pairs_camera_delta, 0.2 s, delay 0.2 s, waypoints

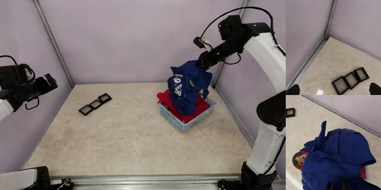R 265 -144 657, -40 23 89, 80 -39 46, 11. L -465 -45 651, -20 -23 95, 88 -47 7, 91. Camera 662, -2 -76 -65

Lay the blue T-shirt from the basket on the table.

R: position x=-31 y=-37 z=-53 rotation rx=+8.0 ry=-2.8 rz=+4.0 grip=-11 | L: position x=+0 y=+0 z=+0
